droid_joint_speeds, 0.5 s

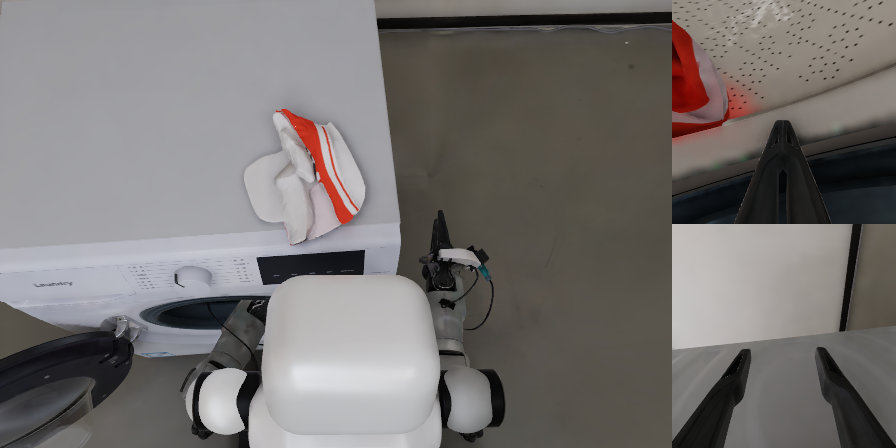R joints -8 -5 -3 19 97 6 0, 366 -208 490, 99 -6 -10, -10 6 -99, 41. L joints -4 20 -32 19 -86 -30 8, 282 74 469, 72 -69 -3, -24 -29 93, 0. Camera -37 16 1610, 33 -1 -94, -1 -100 0

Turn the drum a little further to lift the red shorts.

[0.00, 0.00, 0.00, 0.00, 0.00, 0.00, 0.00, 0.00, 0.00, 0.01, 0.01, -0.02, -0.07, -0.03, 0.04, 1.00]
